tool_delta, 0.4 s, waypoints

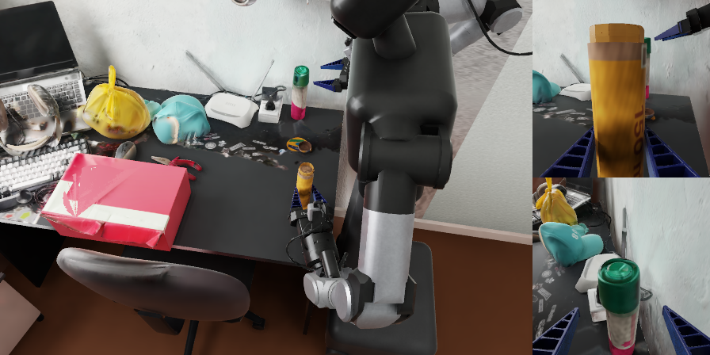R 170 894 1095, -91 26 34, 35 0 94, 79. L 107 988 717, -17 -16 97, 99 1 17, 43. Camera 1092, 0 79 61, 100 0 0

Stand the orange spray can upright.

R500500500500500500501 L495503499499500499457
